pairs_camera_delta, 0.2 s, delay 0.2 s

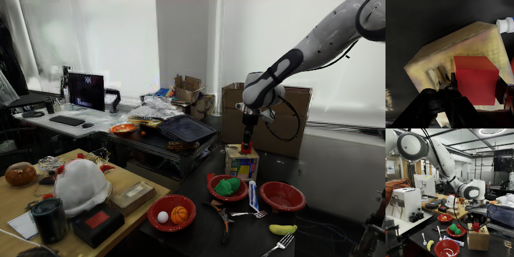R 268 83 952, -1 93 36, -41 33 -85, 48. Camera 586, 0 -94 -35

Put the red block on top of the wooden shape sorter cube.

position x=-6 y=+0 z=-2 rotation rx=-0.9 ry=-0.9 rz=-0.4 grip=+22
